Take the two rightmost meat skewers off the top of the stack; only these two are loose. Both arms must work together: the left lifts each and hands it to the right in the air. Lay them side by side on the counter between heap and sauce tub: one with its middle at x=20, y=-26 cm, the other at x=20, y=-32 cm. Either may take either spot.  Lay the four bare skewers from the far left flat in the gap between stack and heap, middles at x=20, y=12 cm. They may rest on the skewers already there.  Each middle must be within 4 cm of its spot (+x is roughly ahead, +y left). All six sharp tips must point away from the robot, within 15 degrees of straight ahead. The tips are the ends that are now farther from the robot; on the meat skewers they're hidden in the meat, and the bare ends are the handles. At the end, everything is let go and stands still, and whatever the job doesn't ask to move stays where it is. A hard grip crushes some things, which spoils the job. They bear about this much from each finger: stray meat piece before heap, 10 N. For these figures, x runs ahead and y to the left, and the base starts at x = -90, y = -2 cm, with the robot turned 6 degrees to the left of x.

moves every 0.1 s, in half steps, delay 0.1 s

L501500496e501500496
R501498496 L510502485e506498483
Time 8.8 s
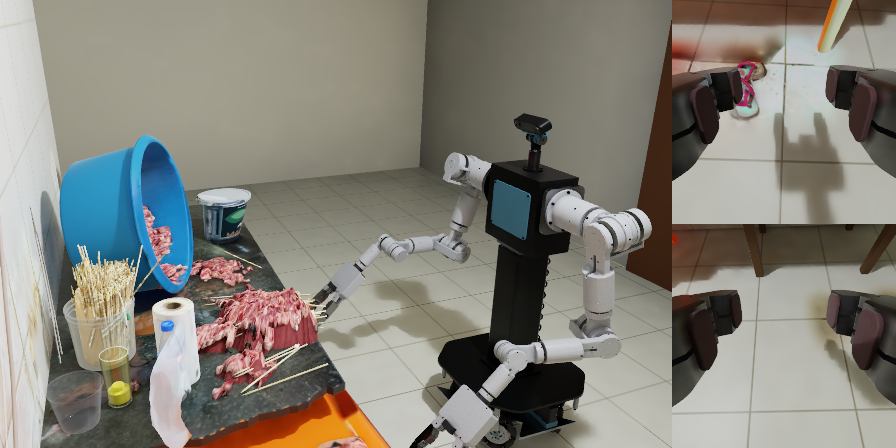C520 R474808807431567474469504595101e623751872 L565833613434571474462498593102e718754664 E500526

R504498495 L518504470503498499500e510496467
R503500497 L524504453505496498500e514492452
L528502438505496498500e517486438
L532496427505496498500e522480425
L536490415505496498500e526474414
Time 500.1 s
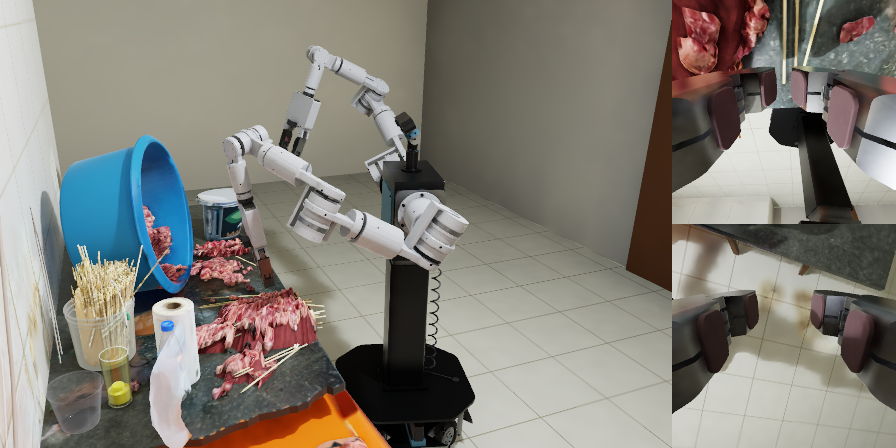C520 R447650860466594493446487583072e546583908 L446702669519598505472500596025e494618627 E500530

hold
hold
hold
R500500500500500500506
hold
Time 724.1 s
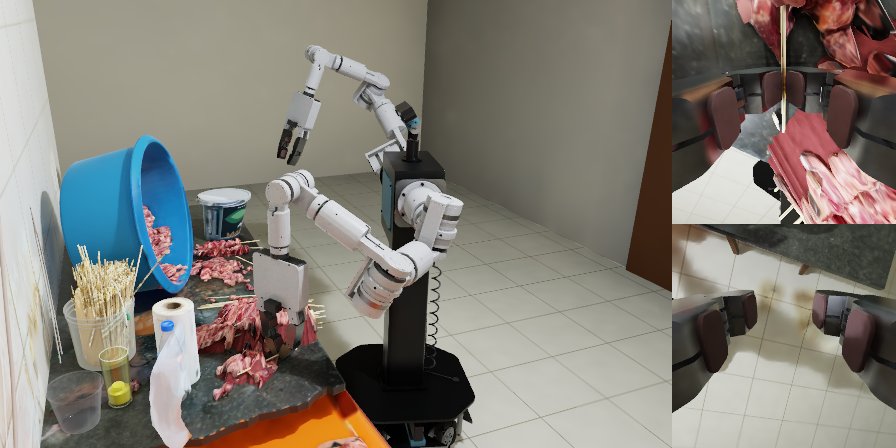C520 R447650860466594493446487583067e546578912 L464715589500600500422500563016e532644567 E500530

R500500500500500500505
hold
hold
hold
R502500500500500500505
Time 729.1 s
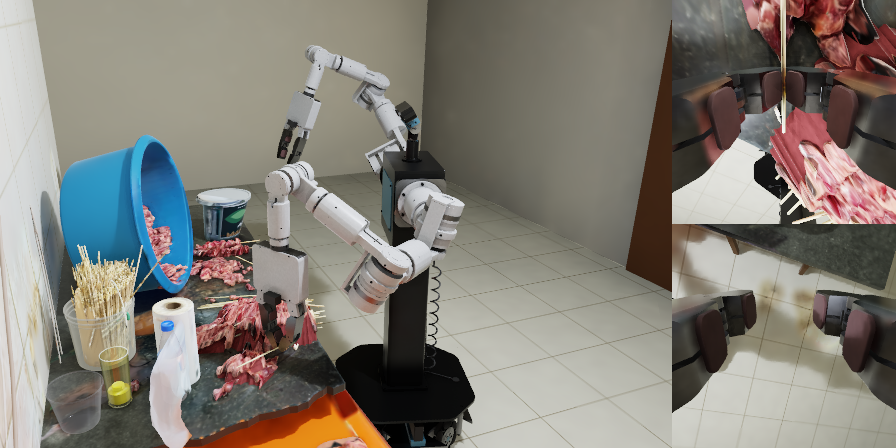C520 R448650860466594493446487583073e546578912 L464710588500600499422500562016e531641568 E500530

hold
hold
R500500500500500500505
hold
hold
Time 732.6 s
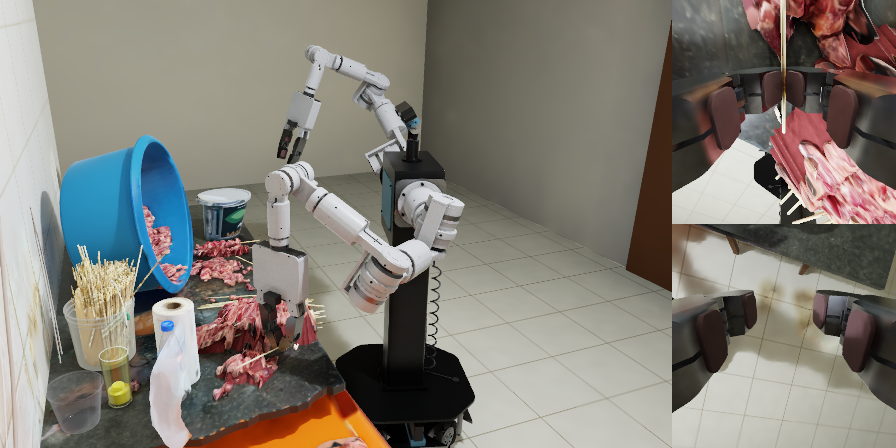C520 R448650860466594493446487583067e546578912 L464710588500600499422500562016e531641568 E500530

hold
hold
hold
hold
R500500500500500500505
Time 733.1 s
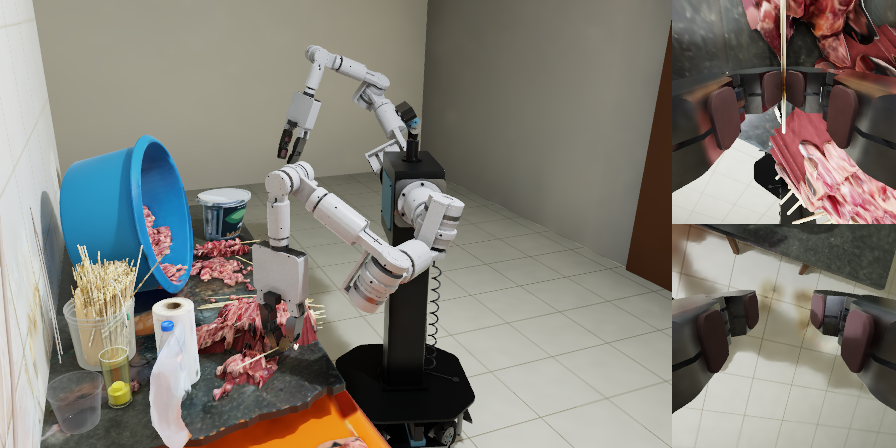C520 R448650860466594493446487583072e546578912 L464710588500600499422500562016e531641568 E500530

hold
hold
hold
R500500500500500500506
hold
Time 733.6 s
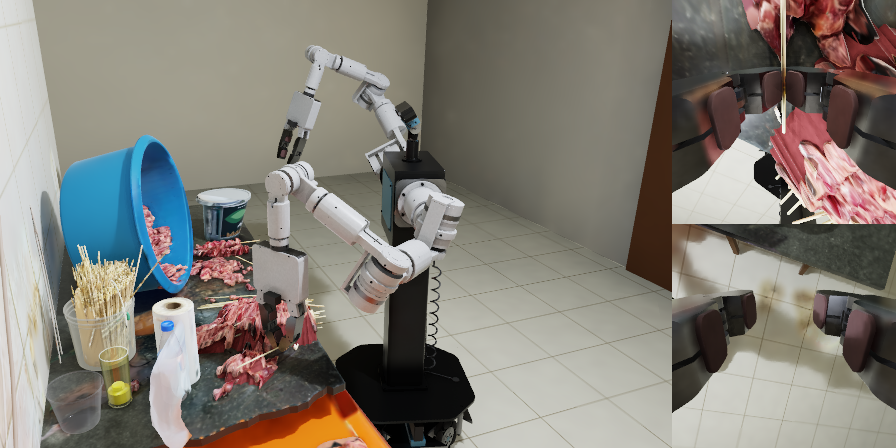C520 R448650860466594493446487583072e546578912 L464710588500600499422500562016e531641568 E500530

hold
hold
hold
hold
hold
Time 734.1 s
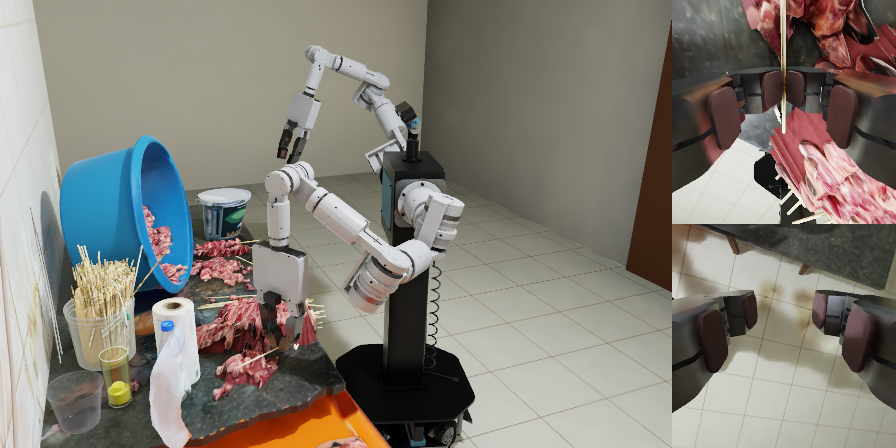C520 R448650860466594493446487583067e546578912 L464710588500600499422500562016e531641568 E500530

R500500500500500500505
hold
hold
L498484500e496488504
R500500500500500500506 L494440500e485456513
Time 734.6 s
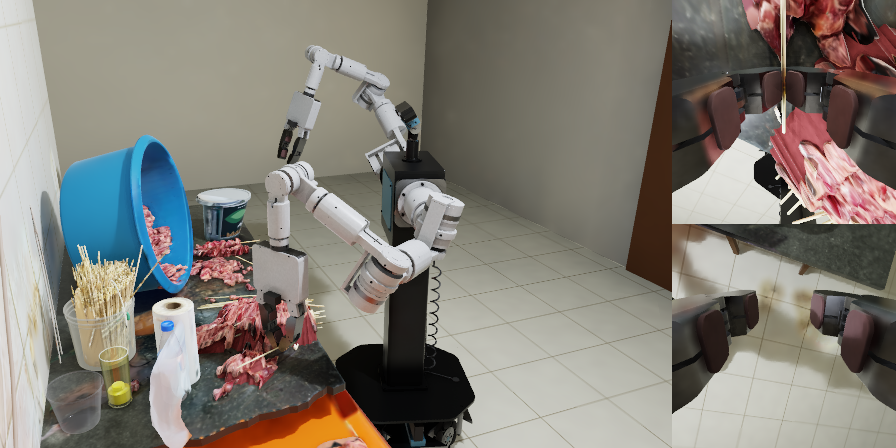C520 R448650860466594493446487583072e546578912 L464708588500600499422500562016e530638569 E500530

L492392500e476422527
L494362502e480400535
L502364502e490402535
L504404500e499432524
L500460500e501472510
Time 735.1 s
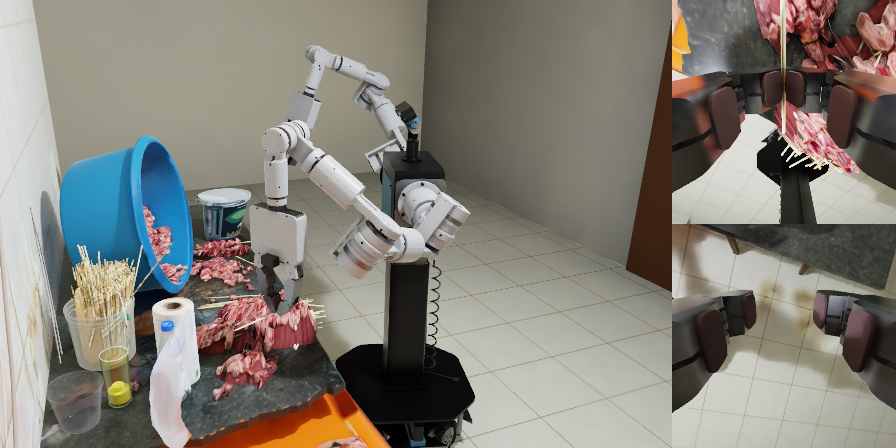C520 R448650860466594493446487583071e547578912 L464679589499600499422500563016e527622575 E500530

L500492500
R500500500500502500505
hold
hold
hold
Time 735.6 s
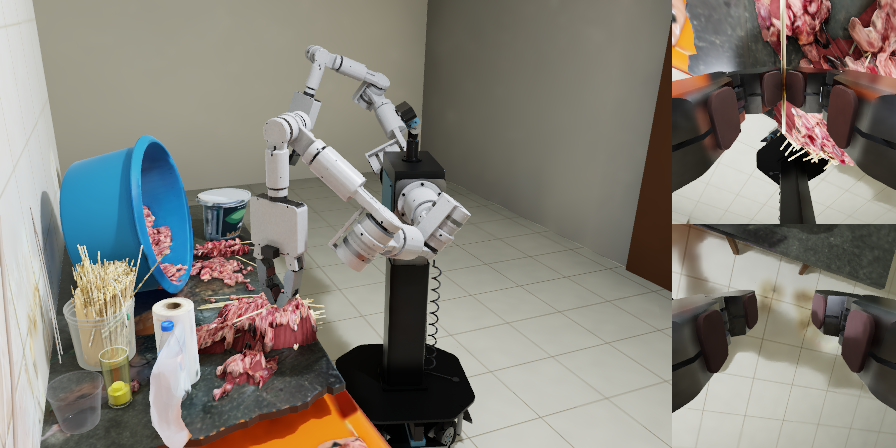C520 R448650860466594493447487583067e547578912 L464678589499600499422500562016e527619576 E500530

R500500500500500500506
hold
hold
hold
R500500500500500500505
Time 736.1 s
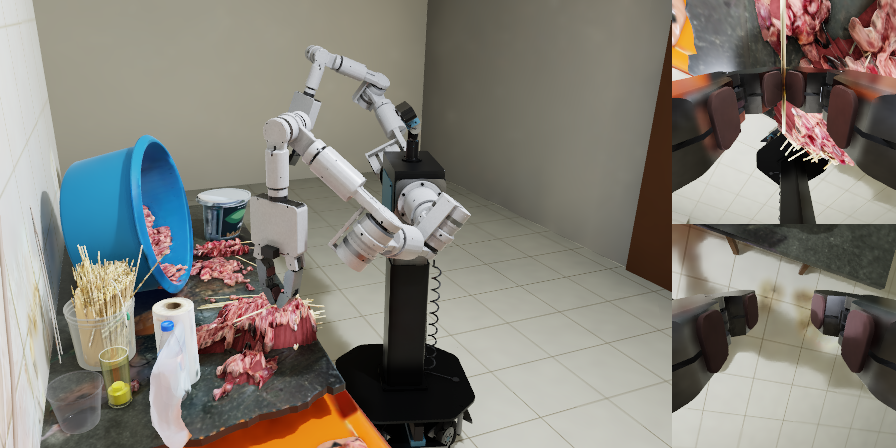C520 R448650860466594493447487583073e547578912 L464678589499600499422500562016e527619576 E500530

hold
hold
hold
hold
hold
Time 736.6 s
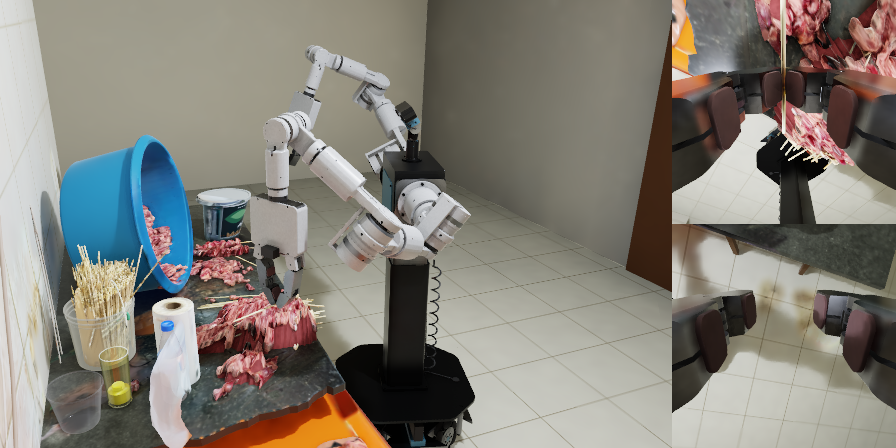C520 R448650860466594493446487583071e547578912 L464678589499600499422500562016e527619576 E500530

hold
R500500500500500500505
hold
hold
hold
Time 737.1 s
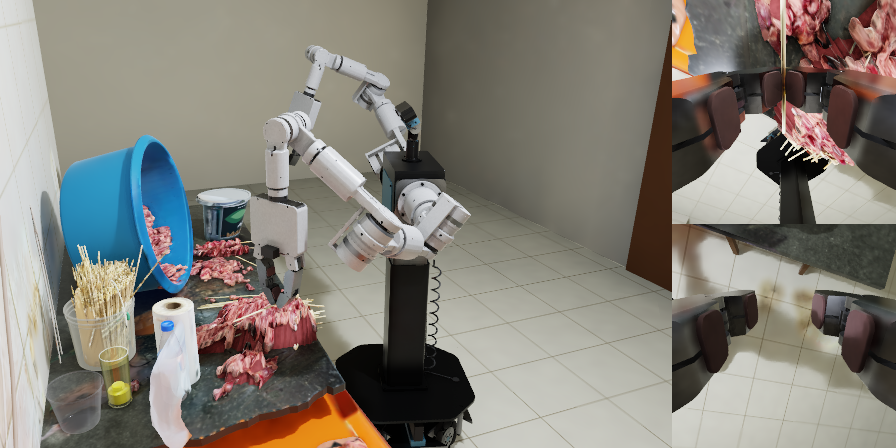C520 R448650860466594493446487583068e547578912 L464678589499600499422500562016e527619576 E500530

R500498502500500500505
hold
hold
hold
R500500500500500500505
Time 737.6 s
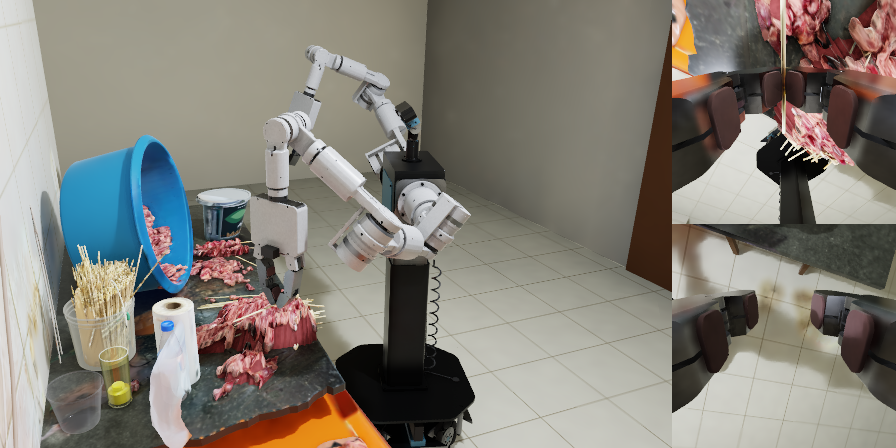C520 R448650860466594493446487583072e547578912 L464678589499600499422500562016e527619576 E500530

hold
hold
hold
R500500500500500500505 L494498508500502500500e494498504
L474494530498510498500e472486524
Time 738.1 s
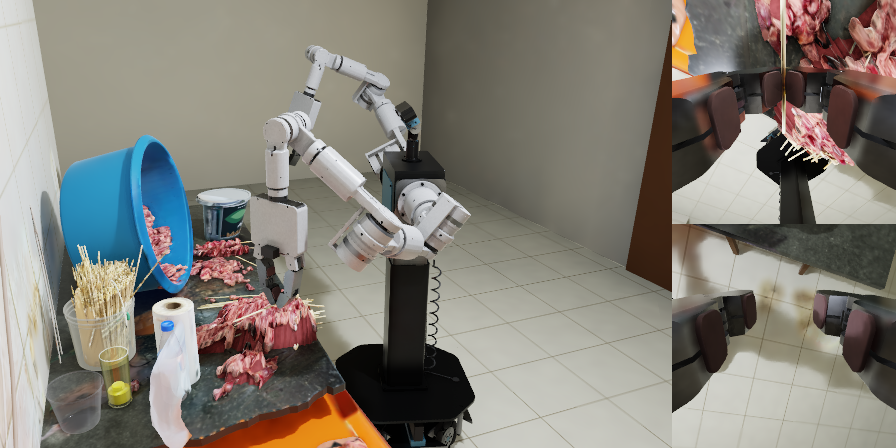C520 R448650860466594493446487583072e547578912 L464678589499600499422500563016e524617579 E500530

L452494563496518496500e445474551
L434494594494526494500e423468579
L426500624495532492500e407468606
L424510650493534490500e402472630
L429520666493536490500e406480648
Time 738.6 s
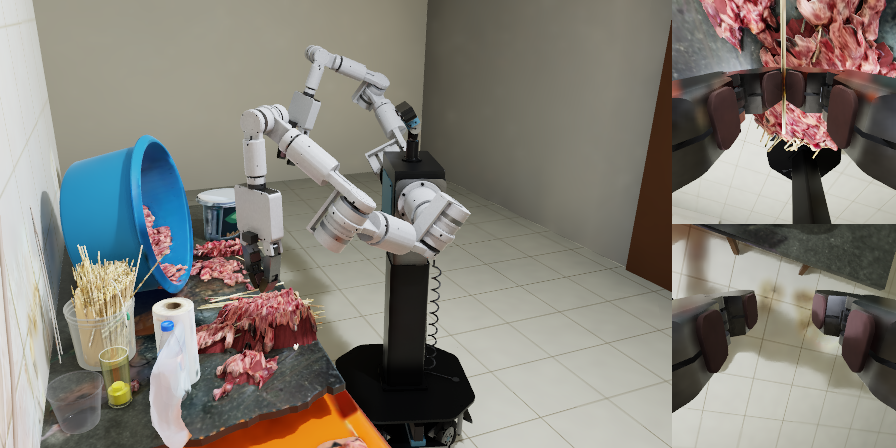C520 R447650860466594493446487583068e546578912 L447677615505600494440508579016e508612600 E500530

R500500500500500500505 L443532675493538490500e418492657
L459540674493536490500e432504658
L474544663495534490500e449512651
L485544641496528492500e466516630
R500500500500500500505 L496536608496520494500e482514597
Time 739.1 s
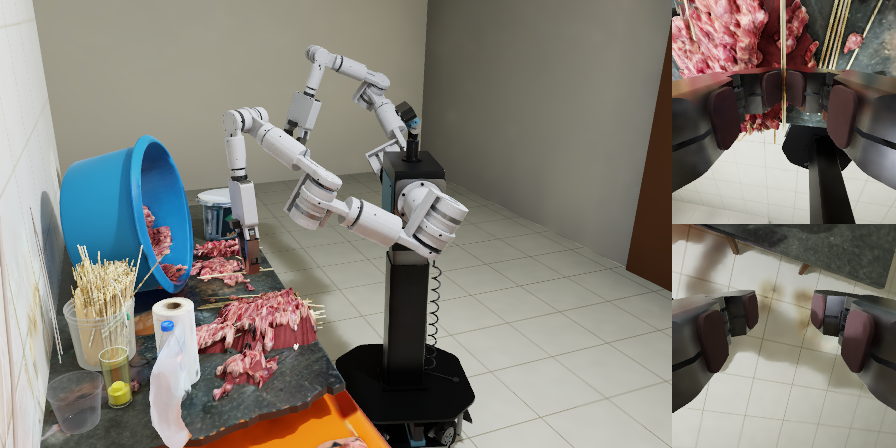C520 R448650860466594493447487584073e547578912 L436687659510599486469516594016e491611634 E500530

L500522564498512498500e491510558
L501508524e497504518
L502502506
hold
hold
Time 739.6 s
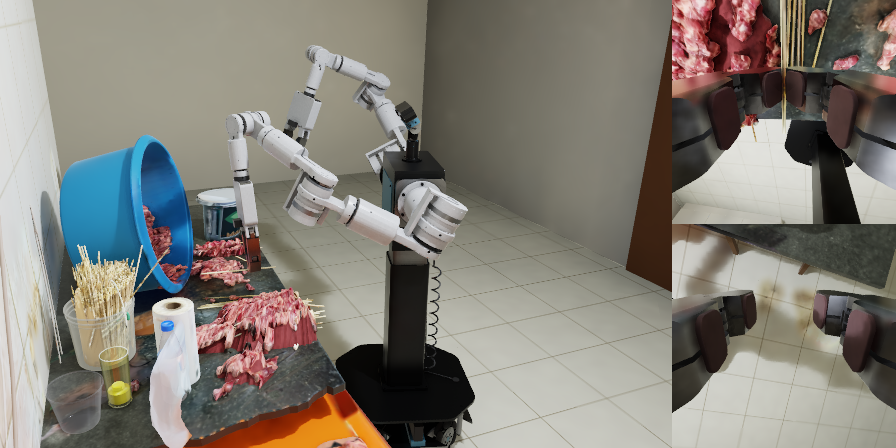C520 R448650860466594493447487584071e547578912 L437690667511598485474517595016e489613645 E500530

hold
hold
hold
hold
hold
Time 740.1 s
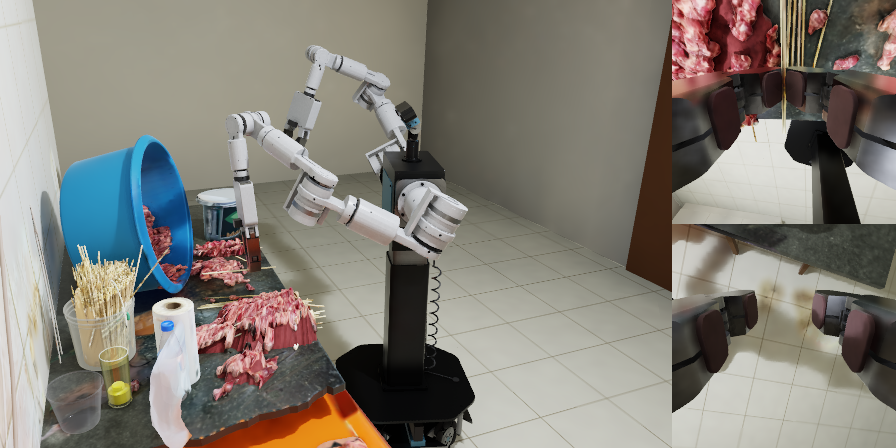C520 R448650860466594493447487584067e547578912 L437690667511598485474517595016e489613645 E500530

R500500500500500500506
hold
hold
hold
hold
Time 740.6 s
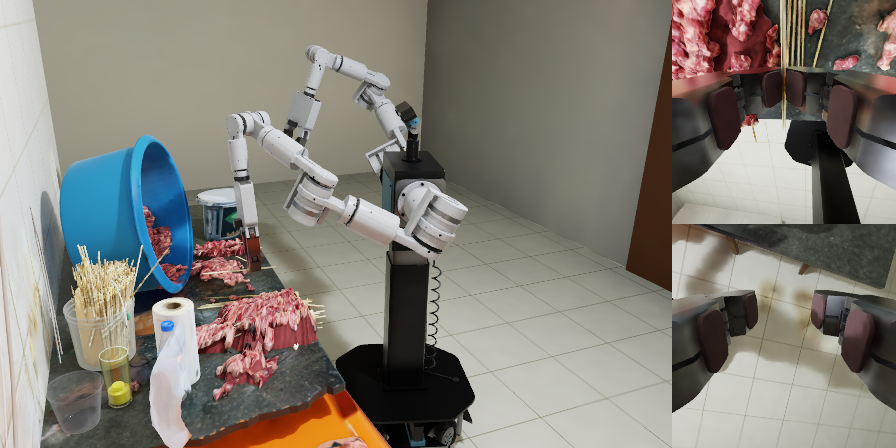C520 R448650860466594493447487584073e547578912 L437690667511598485474517595016e489613645 E500530

hold
hold
hold
hold
hold
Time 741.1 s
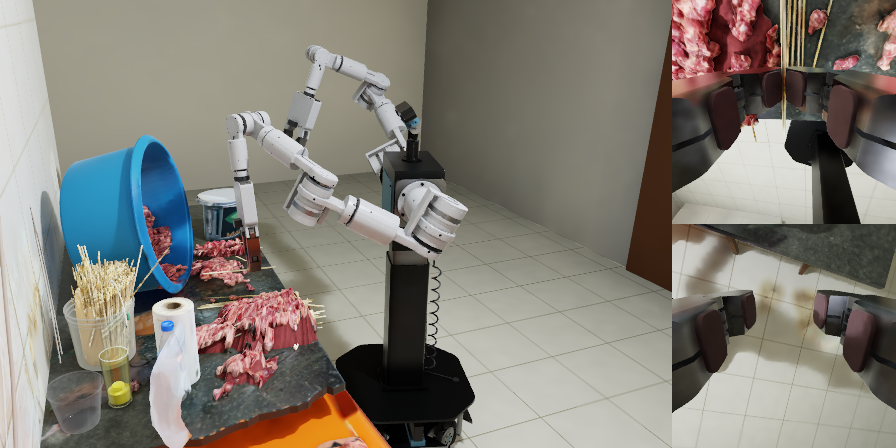C520 R448650860466594493447487584070e547578912 L437690667511598485474517595016e489613645 E500530

hold
R500500500500500500505
hold
hold
hold
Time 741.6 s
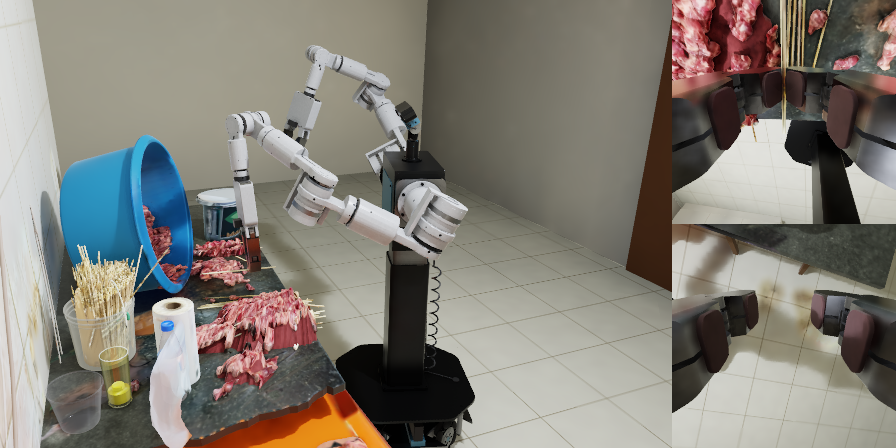C520 R448650860466594493447487584069e547578912 L437690667511598485474517595016e489613645 E500530

R500500500500500500505
hold
hold
hold
hold
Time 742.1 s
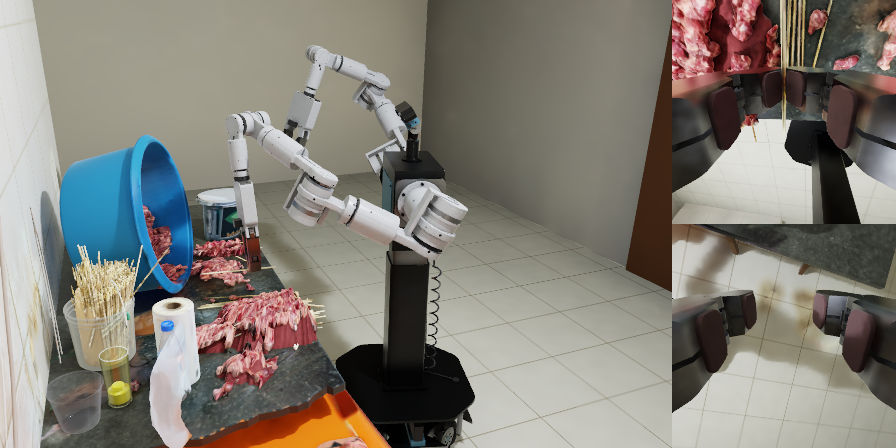C520 R448650860466594493447487584073e547578912 L437690667511598485474517595016e489613645 E500530

hold
hold
R500500500500500500505
hold
hold
